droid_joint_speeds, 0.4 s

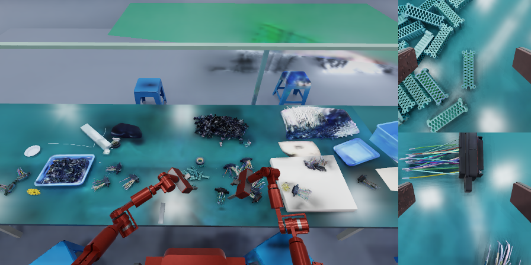R joints 156 -80 -109 -39 50 95 -66, 541 -208 54, 7 47 -88, 96 -27 -6, 94. L joints -138 -96 151 -59 -39 56 2, 593 43 58, 34 -46 -82, -81 -59 0, 94. Camera -60 -13 1259, 67 1 -74, 1 -100 0

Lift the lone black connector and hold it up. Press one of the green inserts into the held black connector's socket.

[-0.01, 0.00, 0.00, 0.01, 0.00, -0.01, -0.01, 0.60, 0.01, 0.00, 0.01, 0.00, 0.01, 0.00, -0.01, 0.61]
